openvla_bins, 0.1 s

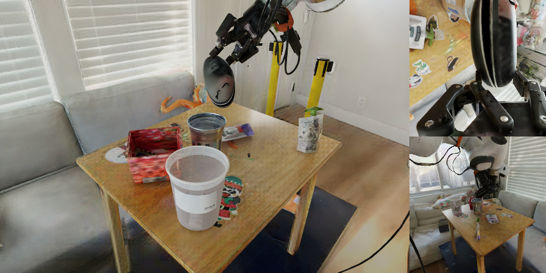R 39 -201 690, -70 67 24, -57 -33 -75, 52. Camera 435, 0 -85 -52

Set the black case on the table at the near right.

136 127 133 125 131 132 36
